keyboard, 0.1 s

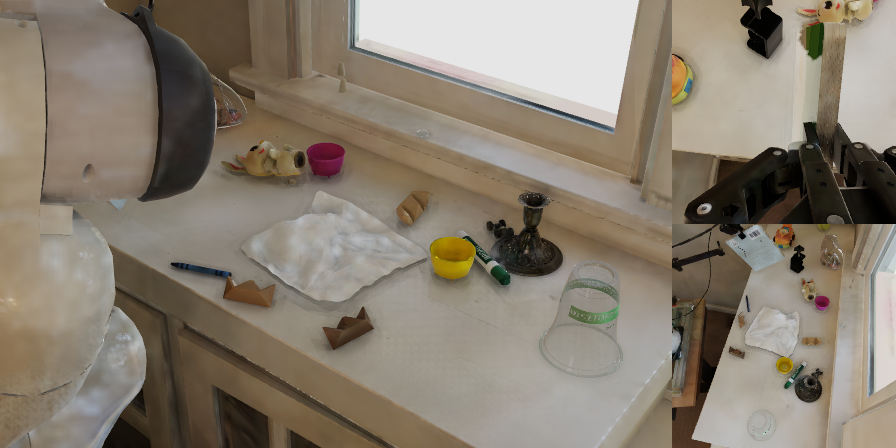R -310 474 1045, 30 83 47, 85 0 -53, 15. Camera 696, 0 54 84, 100 0 0

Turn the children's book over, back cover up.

> f1 s1 k1 q3 l2 x15
